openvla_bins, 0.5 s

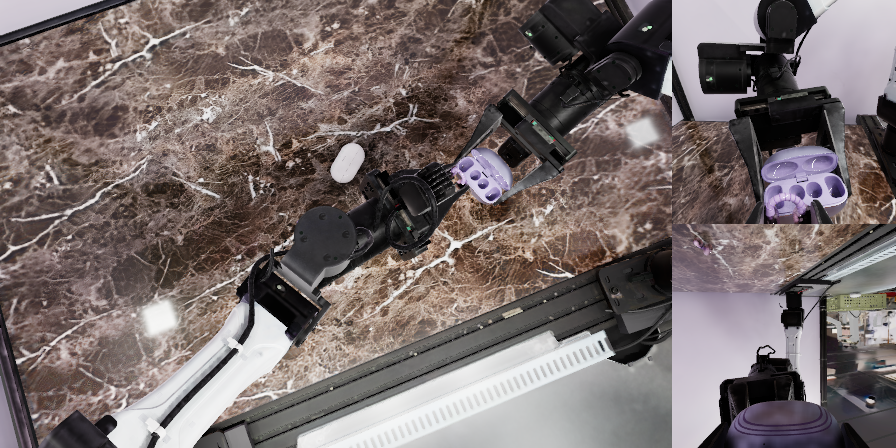R 176 -56 594, -71 67 22, 65 74 -16, 65. L 131 -48 560, 85 -50 17, 52 85 -10, 27. Camera 766, 0 -18 -98

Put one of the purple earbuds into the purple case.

128 128 128 128 128 128 161 136 123 134 128 128 130 66
